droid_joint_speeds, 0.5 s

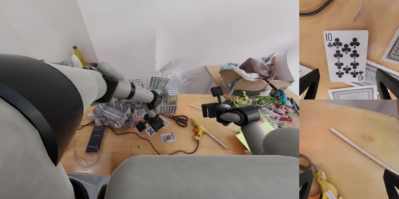R joints 25 36 14 -149 36 69 19, 459 -274 181, 73 -12 -67, 3 -98 21, 89. L joints -63 6 -102 -62 -96 -47 -4, 425 42 37, 0 1 -100, 80 60 1, 71. Torso joints 682. Base. Camera 65 60 657, 69 1 -72, 0 -100 -1

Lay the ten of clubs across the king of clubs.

[0.00, 0.00, 0.00, 0.00, 0.00, 0.00, 0.00, 0.01, 0.01, 0.00, 0.02, 0.00, 0.02, 0.00, -0.01, 0.20, 0.000, 0.000, 0.000, 0.000]
